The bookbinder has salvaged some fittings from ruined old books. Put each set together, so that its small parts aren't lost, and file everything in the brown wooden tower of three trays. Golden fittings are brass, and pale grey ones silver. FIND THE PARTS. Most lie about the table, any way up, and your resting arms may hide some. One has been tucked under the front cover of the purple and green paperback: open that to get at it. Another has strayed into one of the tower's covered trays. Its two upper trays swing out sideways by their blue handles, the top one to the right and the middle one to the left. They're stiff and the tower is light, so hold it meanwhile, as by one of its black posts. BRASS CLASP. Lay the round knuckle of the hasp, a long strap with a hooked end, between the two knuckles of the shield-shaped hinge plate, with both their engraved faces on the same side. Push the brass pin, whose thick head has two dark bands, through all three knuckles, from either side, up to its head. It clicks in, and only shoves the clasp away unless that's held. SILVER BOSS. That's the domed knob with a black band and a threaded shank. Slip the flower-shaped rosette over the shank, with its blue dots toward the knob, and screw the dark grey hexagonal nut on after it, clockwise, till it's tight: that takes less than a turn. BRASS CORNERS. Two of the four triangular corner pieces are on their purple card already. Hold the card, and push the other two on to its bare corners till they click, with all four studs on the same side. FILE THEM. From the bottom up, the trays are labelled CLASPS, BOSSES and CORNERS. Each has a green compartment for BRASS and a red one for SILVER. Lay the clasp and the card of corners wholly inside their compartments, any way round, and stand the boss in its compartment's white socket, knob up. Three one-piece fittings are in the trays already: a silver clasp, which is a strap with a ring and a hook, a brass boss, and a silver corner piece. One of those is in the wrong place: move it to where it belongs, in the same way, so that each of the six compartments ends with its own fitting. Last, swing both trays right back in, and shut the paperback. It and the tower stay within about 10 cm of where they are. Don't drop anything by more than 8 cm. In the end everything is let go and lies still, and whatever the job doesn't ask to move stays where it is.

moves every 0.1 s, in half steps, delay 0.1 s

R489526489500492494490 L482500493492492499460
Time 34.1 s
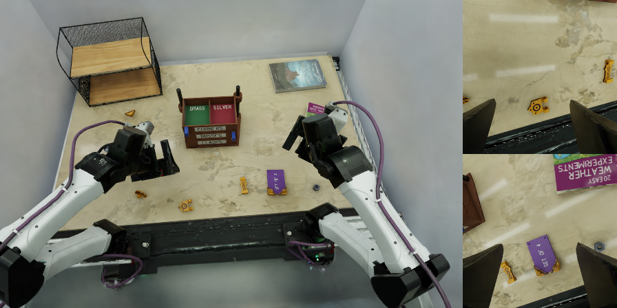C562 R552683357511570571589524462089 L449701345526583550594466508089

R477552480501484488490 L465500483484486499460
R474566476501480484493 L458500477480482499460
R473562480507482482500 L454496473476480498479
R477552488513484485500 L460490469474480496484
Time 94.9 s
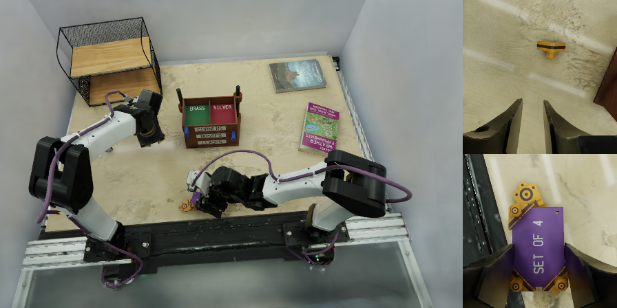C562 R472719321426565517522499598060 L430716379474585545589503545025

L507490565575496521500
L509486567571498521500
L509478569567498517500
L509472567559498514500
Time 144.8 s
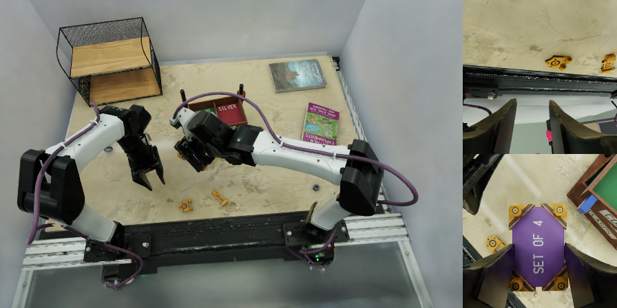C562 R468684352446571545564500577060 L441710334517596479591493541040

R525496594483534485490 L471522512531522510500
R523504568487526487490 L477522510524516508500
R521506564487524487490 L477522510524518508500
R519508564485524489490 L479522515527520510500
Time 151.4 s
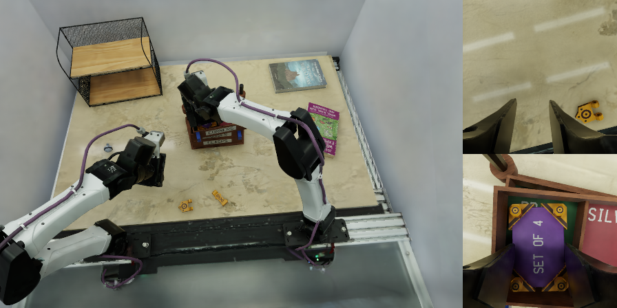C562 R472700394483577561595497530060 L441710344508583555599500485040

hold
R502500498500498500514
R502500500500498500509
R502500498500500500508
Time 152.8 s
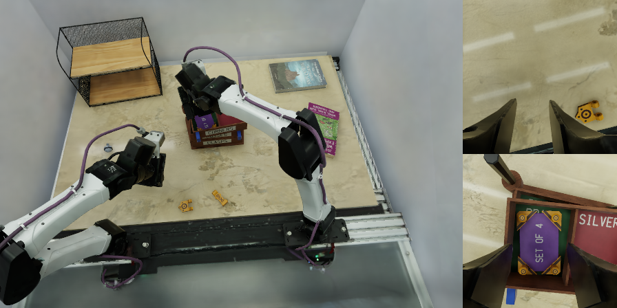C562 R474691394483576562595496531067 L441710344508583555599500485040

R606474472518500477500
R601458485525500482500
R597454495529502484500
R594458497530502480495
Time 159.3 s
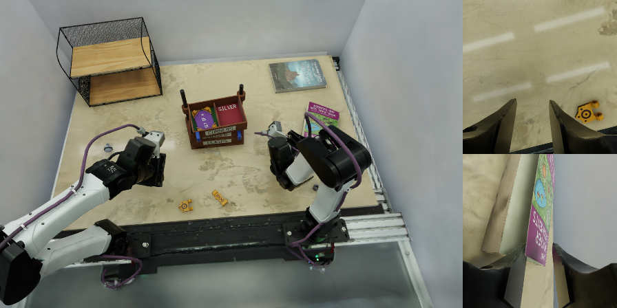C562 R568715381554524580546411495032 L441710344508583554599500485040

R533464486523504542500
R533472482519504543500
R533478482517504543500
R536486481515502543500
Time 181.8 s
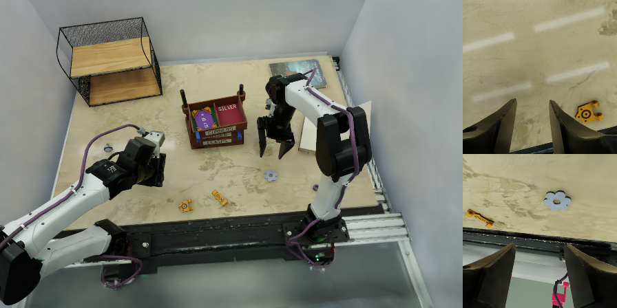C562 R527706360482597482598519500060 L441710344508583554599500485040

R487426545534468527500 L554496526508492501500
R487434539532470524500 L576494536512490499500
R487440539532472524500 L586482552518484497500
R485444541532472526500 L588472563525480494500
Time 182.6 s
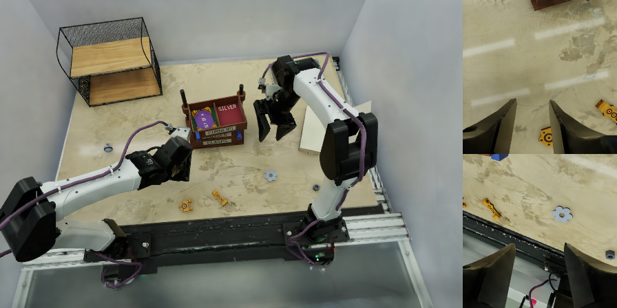C562 R524695368467594495590533528060 L462711352504580560599503490040

R478462561542472529500 L584474558524480496500
R477466563544472529500 L582474556524480496500
R477468563544474529500 L580476554522480498500
R477468565546472529500 L582476554522480498500
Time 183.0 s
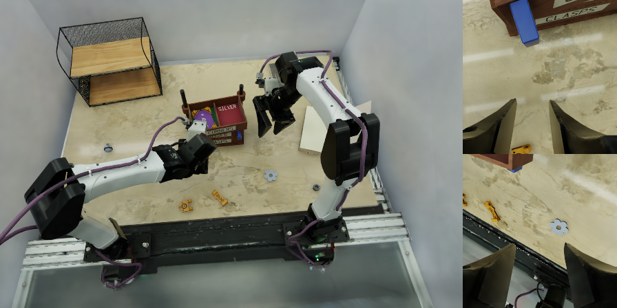C562 R523693373459591501583537542060 L475710359500575566600503496040

R477470563546472529500 L582478552522480498500
R478472559544472529500 L577480548522480500500
R478474557542472529500 L575482546522482502500
R478478555542472529500 L573484543520482503500
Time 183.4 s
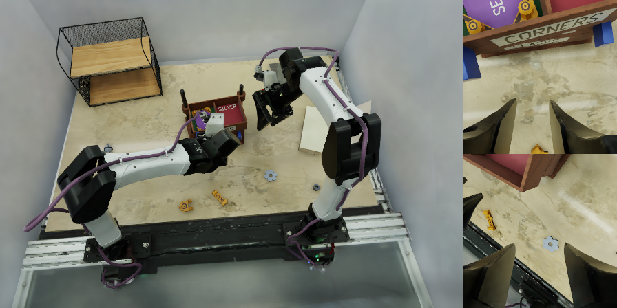C562 R521691379449586508574538555060 L489708366498570572600500503040

R478480553540472529500 L567484541520482503500
R478482553540472527500 L567486541518482505500
R478482555540470527500 L565486539518482505500
R476484552540470527500 L565486539518482507500
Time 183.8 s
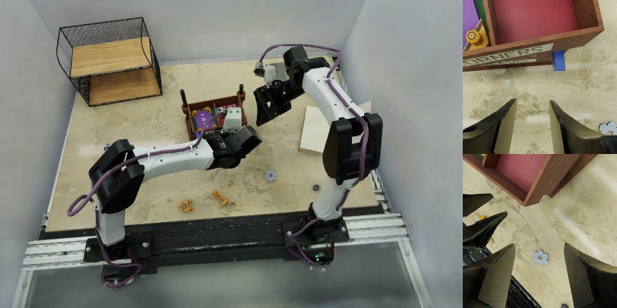C562 R519689383440579514564537568060 L503707373495565576600498508040

R476488558542468531500 L536490523514486507500
R473492564544464533500 L509494509509488509500
R473494574546462535500 L486496499507492511500
R470494580548460536500 L486492501507492511500
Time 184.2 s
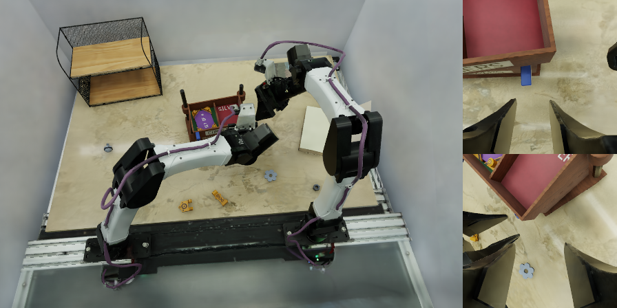C562 R517689389430570515550533580060 L508707376492562578599497512040

R468486588551458538492 L490492501505494508500
R465472598557458538492 L492492501506494506500
R465460598557462538488 L496494502506496506500
R470458588554466536493 L496500500504498504500
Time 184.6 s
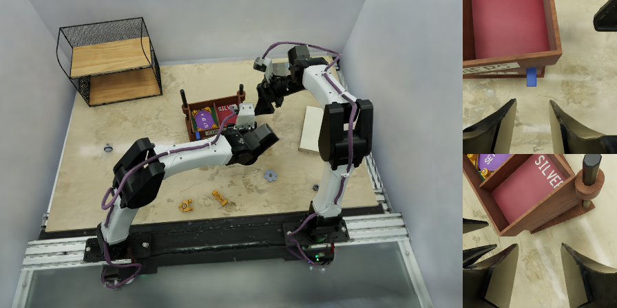C562 R514692398419558513533526591051 L507705376489560579599499515040

R473462574546470531495
R478466557538476525500
R482468549532480522494
R485470539529482520494
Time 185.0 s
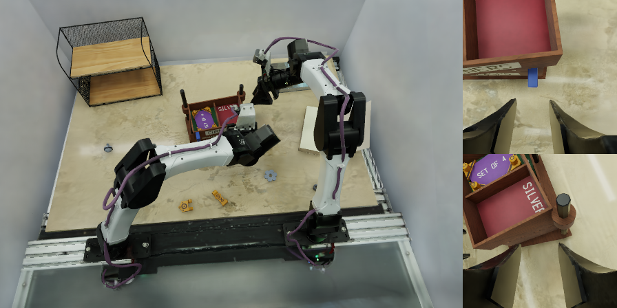C562 R511690405413549511521515597044 L507705376488559580599500515040

R487470539527484520500
R489474535523486520500
R490478531519486517500
R490476529519486517500
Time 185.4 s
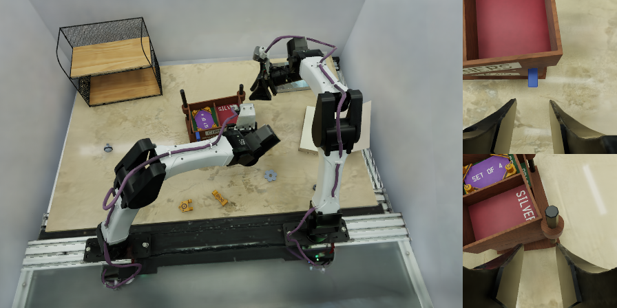C562 R510689409411544510515509598040 L507705376488559580599500515040

R490476529519486517500
R493478520515490515500
R495478516511492515500
R495478510509494513500
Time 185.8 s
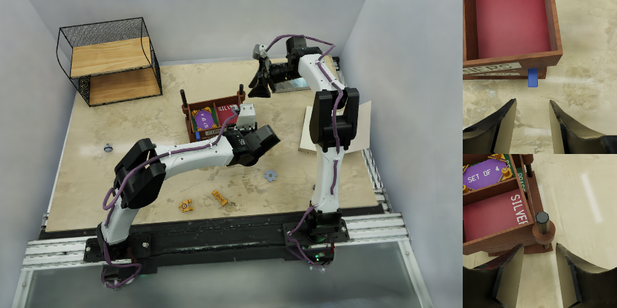C562 R510689412409541508512505599040 L507705376488559580599500515040

R495478512509496513500
R497480512509496511500
R497480512509496511500
R497482512509496509500
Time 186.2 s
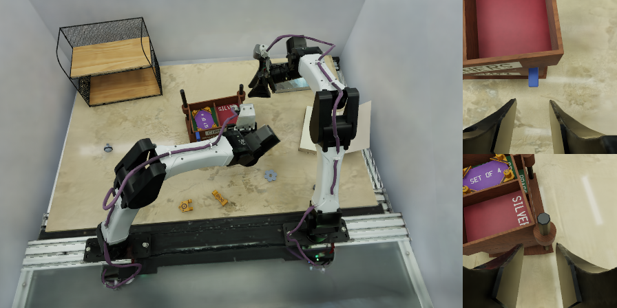C562 R509688412408539508511505599040 L507706376487559580599501515040

R497486510508498507500
R498492506506498504500
R498498504
hold
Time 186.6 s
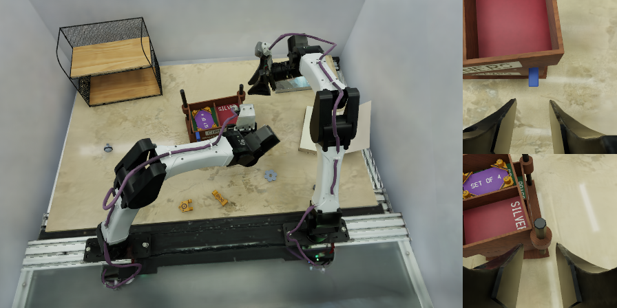C562 R509686412407536508509502600040 L507706376488559580599500515040

hold
hold
hold
hold
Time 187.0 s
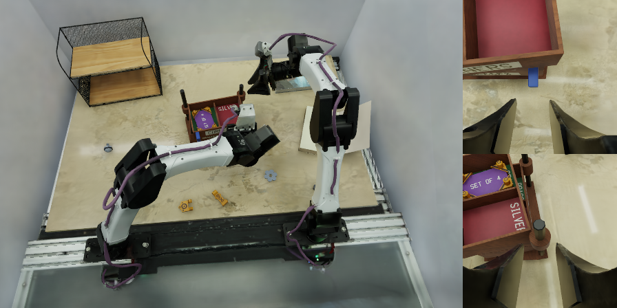C562 R509686413407535508509501600040 L507706376488559580599500515040

R490504505 L501504512500498500500
R479504511498502498500 L498508526500496500500
R469506510 L500514534
R467508508 L501516536
R464506503 L505510536
R470510500 L512498527
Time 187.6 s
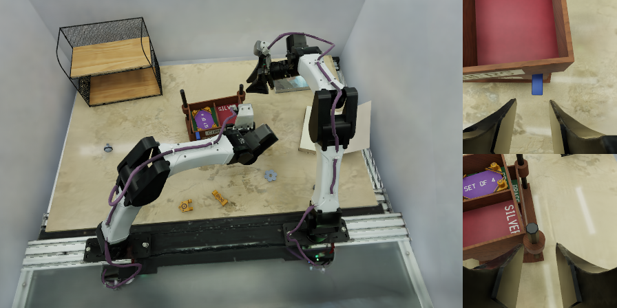C562 R507686415406534509509500600040 L505710379485560579598502517040

R476514498494502496500 L514494523
R480518497492504493500 L514494523
R478522496492504493500 L512498525
R474526494492504493500 L510502525
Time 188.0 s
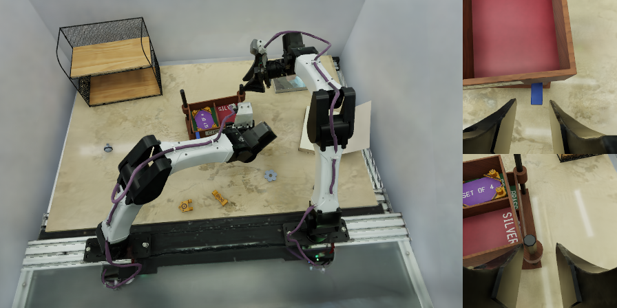C562 R504685416406534509510499600040 L506711381486560579599501517040

R475528492492502493500 L510500525
R481526491492502493500 L511496521
R488520493492504493500 L513494515
R492520493492504493500 L513490513
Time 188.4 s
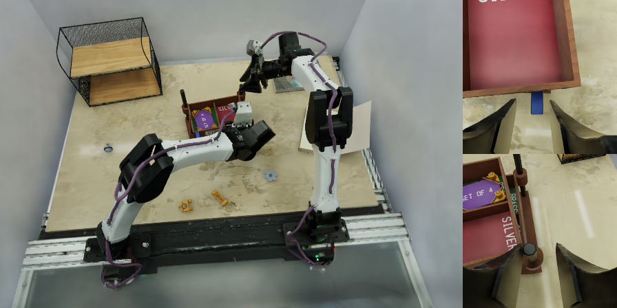C562 R502686416406533509509499600040 L505712383486560579599502517040

R495522492492504493500 L513490511
R495522492492504493500 L513490511
R495518492492502493500 L511490511
R494506496 L509490509
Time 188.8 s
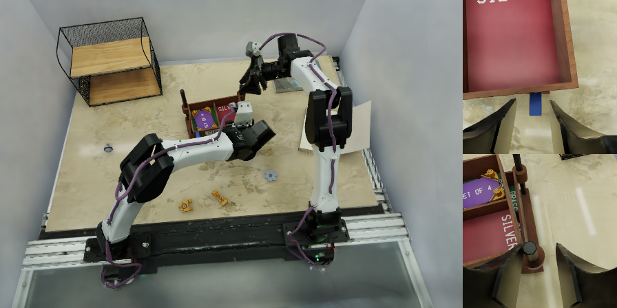C562 R501689415407536509510502599040 L506712383486560579599501516040

R496498498 L506492506
R500496498 L504496504
R502494500
R502494498
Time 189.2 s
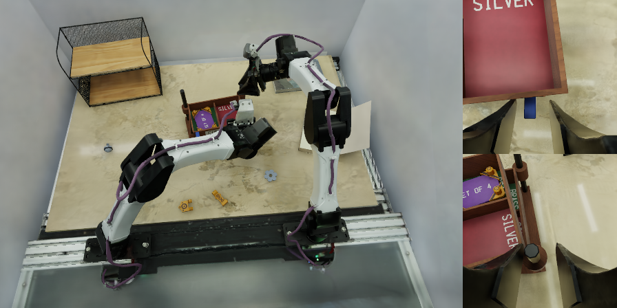C562 R501690415408537509511502599040 L507711384487559580599500516040

R502492500
R502492500
R500492502
R500492504
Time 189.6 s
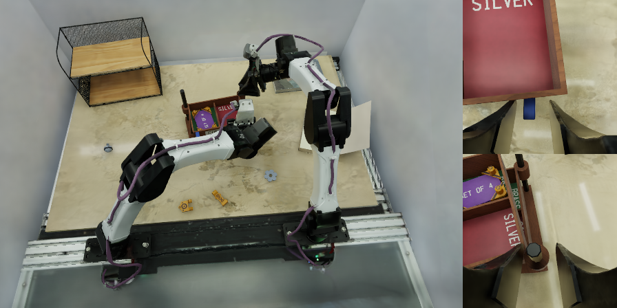C562 R501690414408537509511503599040 L507711384487559580599500516040

R500492504
R500494502
hold
hold
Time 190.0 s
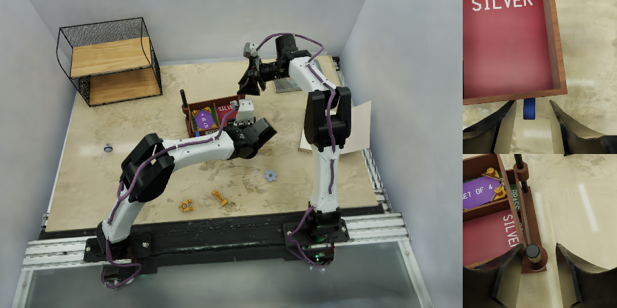C562 R501689415408537509511502599040 L507711384487559580599500516040

hold
R500500500500500500460 L498500500498500500461
R500500500500500500460 L498500500498500500461
R500500500500500500473 L498500500500498500473
R502500502500502500486 L498498498500500500490
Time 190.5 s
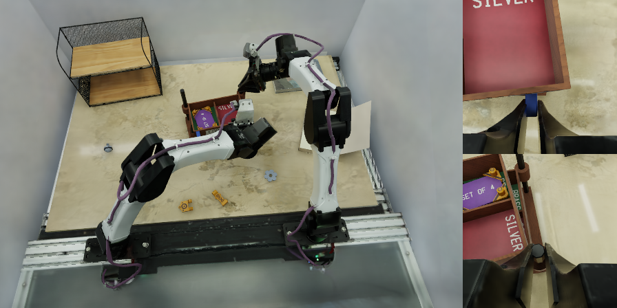C562 R501689415407537508510502599015 L507711384487559579599500516012

R502500502500502500486 L498500498500500502490
R502500502500502500486 L498498498500500502489
R504506502 L486502473498512502490
R510512503500504498490 L472502448498526502490
R512512505500506496490 L455506427496538504490
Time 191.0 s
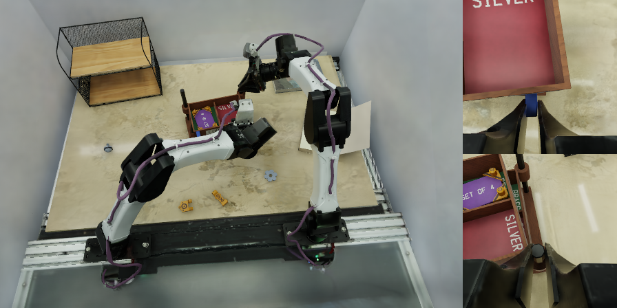C562 R501689415407537508510502600015 L506711383489559580599499514012

R516512505502506496490 L444504416494544506490
R520512507502508496490 L440504417494544506490
R524512508504508494490 L436508415494544506490
R525512508502508494490 L432508419494544506490
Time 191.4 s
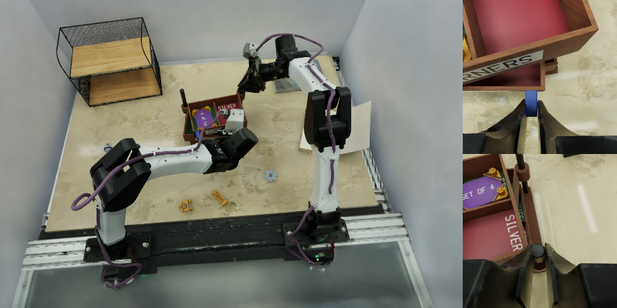C562 R500689415407536509510501599015 L499711373507559581600499493012

R529512508502510494490 L427506423494544506490
R531512508502510494490 L423508430494544506490
R535514509503512492490 L418510436496544506490
R537514509503512492490 L416510442495544508490
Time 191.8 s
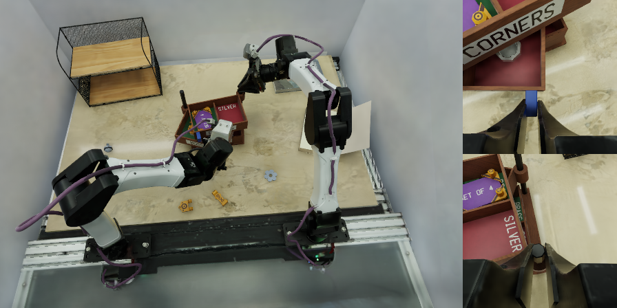C562 R500689414407535509510501600015 L490711363524560577596498471012

R539514511503514492490 L414512446495546508490
R543514511503514490490 L411512451496544506490
R545514511501514490490 L409514455496544506490
R547514511503514490490 L409514461496544506490
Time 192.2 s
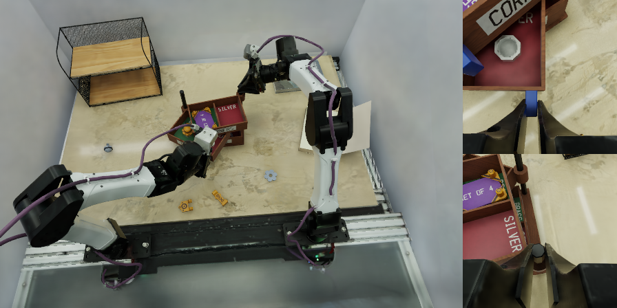C562 R500689414407535510511501599015 L479710356540560569587498451012

R551514512503514490490 L408516467496542506490
R553514510503514490490 L408516473496542504490
R555516512503514490490 L407516477496540504490
R559516512503516488490 L407516481494540502490
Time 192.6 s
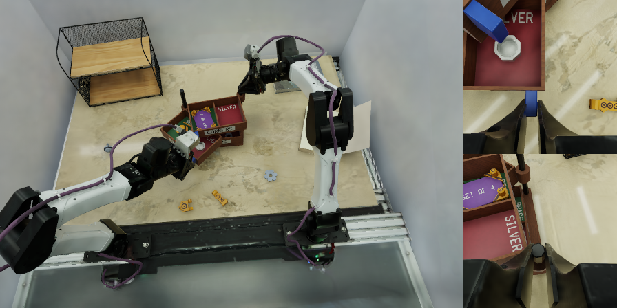C562 R501689413407535510511502599015 L467710354555560558574497433012

R561516512503516488490 L409514485494540502490
R563516515503518488490 L411514489494540502490
R565516515503518488490 L414512492494540502490
R569516515503518488490 L418508500494540502490
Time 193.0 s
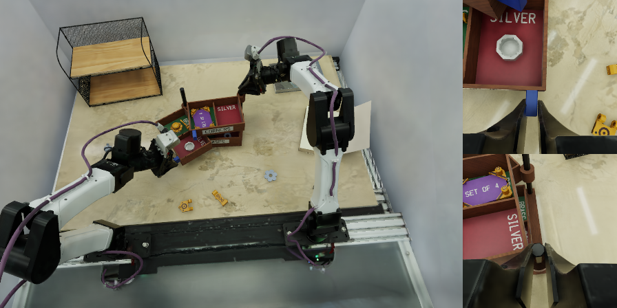C562 R501689412407534510511501599015 L454710355566559546559497420013

R571516517503520488490 L419506506492540501490
R573516517501520486490 L419506510492540501490
R575516517501520486490 L421508508492540501490
R573516517501520486490 L444508492490530501490
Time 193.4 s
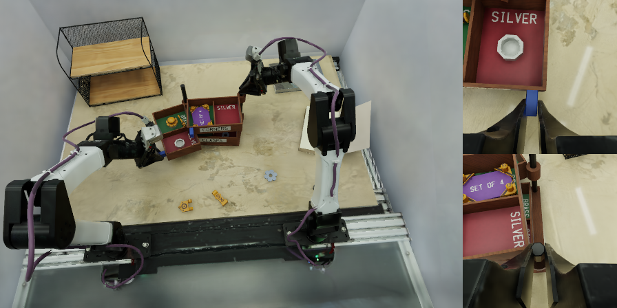C562 R502689412407534510511501599014 L442709361574559533542498409013

R575518517501522486490 L451508488490526501490
R577518518501522486490 L453508485488524503490
R577518520499522486490 L453508491488524503490
R577518522499522486490 L461510485488520501490
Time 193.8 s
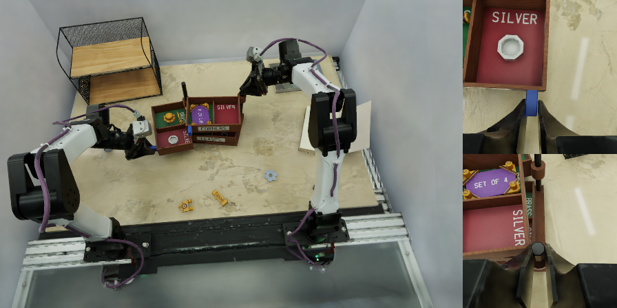C562 R502689412407534511512500599014 L436709365577559523530499404013

R567514515497520488490 L474510474488512501490
R561510510497518490490 L482508467488504503490
R558508508497516492490 L488508467488500503490
R554504506494514494490 L488506467486498503490
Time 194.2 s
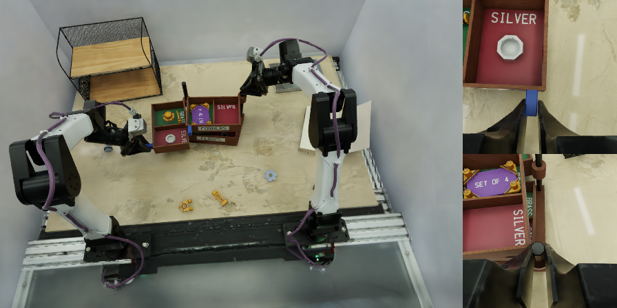C562 R502689411407534511511500599014 L434710365578559520524500403013

R548504503494514494490 L488508469486498503490
R544502501494512496490 L488506469486498503490
R542498499494512496490 L488506471486498503490
R542498499494512496490 L490506473488496503490
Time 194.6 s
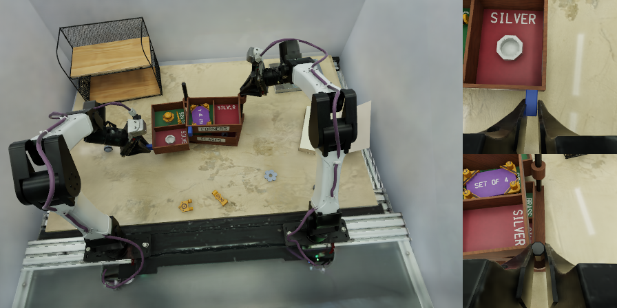C562 R502689411407534510511500599014 L433710365579559519523500403013

R542500501494512496490 L492506475488496501490
R542500501494512496490 L492506477488496501490
R542498503494512496490 L494506477488496501490
R544500503494512496490 L492506477488496503490
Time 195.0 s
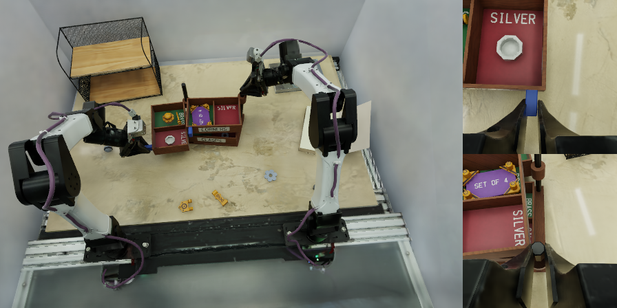C562 R502689411406534510511500599014 L433710364579559519523500403013

R544500503494512496490 L491506479488496503490
R542500503494512496490 L491506479488496503490
R540500505494512496490 L493506481488496501490
R538500507496512496490 L493506485490494501490
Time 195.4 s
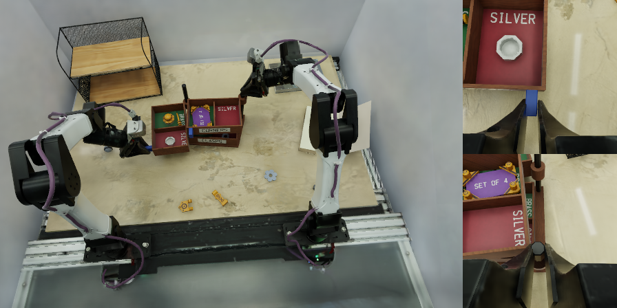C562 R503689410407534510511500599014 L433710363579559517522499403013

R537500509496512496490 L493506487490494503490
R537500511496512496490 L491506487492494503490
R535500511496512496490 L491506489492494503490
R535498513496512496490 L491506489492494503490
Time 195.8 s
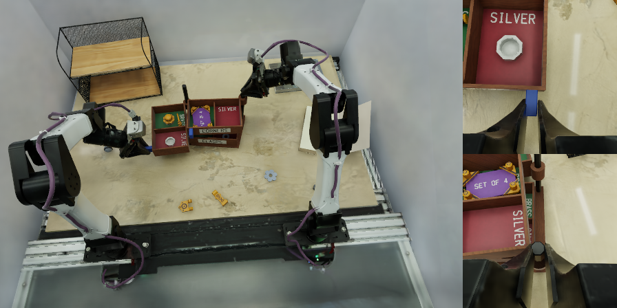C562 R503689410407534510511501599014 L433710363579559517522498403013

R535500513496512496490 L491506489492494503490
R535500513496512496490 L491506489492494503490
R535498513496512496490 L491506489492494503490
R535498513496512496490 L491506489492494503490
R535500513496512496490 L491506489492494503490
R535498513496512496490 L491506489492494503490
R518498505498506498490 L496502494496496502490
R500498500500500500490 L500500498500500500490
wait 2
R502498502500502500525
R504498502500502500525
R502498502500500500522
R490498495 L504498504
R475496488504492502500 L508496507
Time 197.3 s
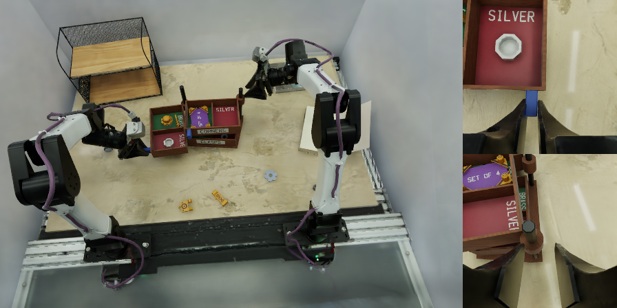C562 R507689412407535514516502599038 L432710362578561516523497403013

R477496490504492502500 L508496507
R478496492504494502500 L508496507
R507482490504494502500 L508496507
R539468491 L508496507
